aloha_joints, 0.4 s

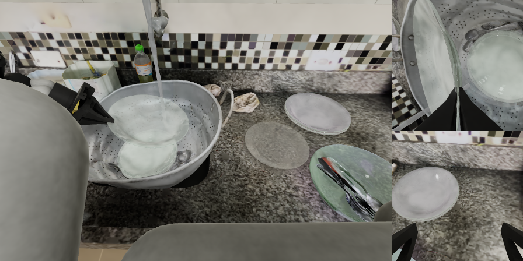R joints 36 58 80 -121 59 56 -38, 421 -520 216, 88 8 -47, 9 -100 0, 89. L joints -39 79 -33 -92 -46 -77 -5, 433 280 168, 11 -70 -70, -18 68 -71, 2. Torso joints 707. Base. Camera 63 57 509, 70 0 -72, -1 -100 0
[-0.680, 1.376, -0.584, -1.609, -0.796, -1.336, -0.092, 0.03, 0.635, 1.005, 1.395, -2.114, 1.029, 0.971, -0.660, 0.99, 0.707, 0.000, 0.000, 0.000]

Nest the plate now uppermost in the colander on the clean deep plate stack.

[-0.948, 1.338, -0.800, -1.610, -0.432, -1.347, -0.352, 0.00, 0.635, 1.005, 1.395, -2.114, 1.029, 0.971, -0.660, 0.99, 0.707, 0.000, 0.000, 0.000]
